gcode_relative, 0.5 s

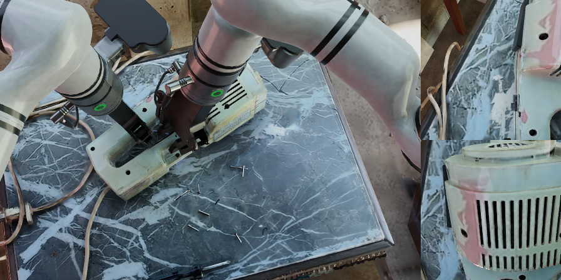R 418 -8 69, 1 31 -95, -95 -30 -11, 24. L 461 36 43, 11 -18 -98, -89 -45 -2, 41. Camera 119 21 790, 36 -10 -93, -26 -96 0

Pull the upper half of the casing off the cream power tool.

T1 G91 G1 X0.4 Y2.3 Z-6.2 A0.0 B0.0 C0.0 S23.6
T2 G91 G1 X1.4 Y-0.8 Z-10.8 A0.0 B0.0 C0.0 S39.7
